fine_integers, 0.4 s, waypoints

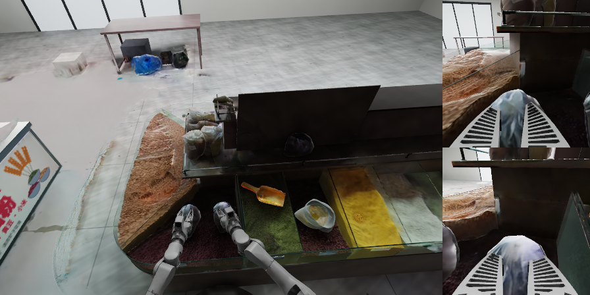R 648 -40 139, 86 26 -43, 29 -96 0, 47. L 637 170 151, 93 -13 -33, -14 -99 0, 41. Camera -58 -26 1379, 70 -3 -71, -7 -100 -3
64764,-4006,13941,-25065,-3774,-15791,4741,63697,17036,15109,24890,-1758,17685,4126

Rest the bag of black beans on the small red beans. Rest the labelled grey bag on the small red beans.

64650,-3744,13854,-25032,-3808,-15807,488,63636,17082,14889,24922,-1784,17672,0
